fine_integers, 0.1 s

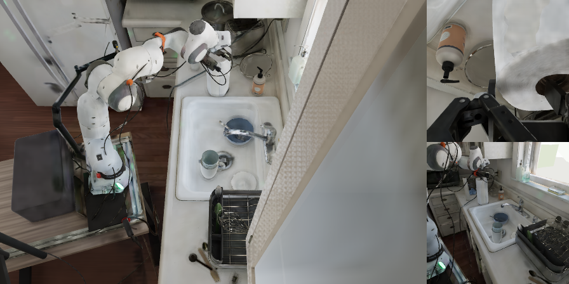R 681 320 285, 47 29 -83, -48 88 4, 56. Camera 282 -795 1399, 15 49 -86, 96 -29 0
68060,32047,28468,-6190,24984,2338,5565

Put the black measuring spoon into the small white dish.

67693,31275,33744,-6116,24953,2314,5591
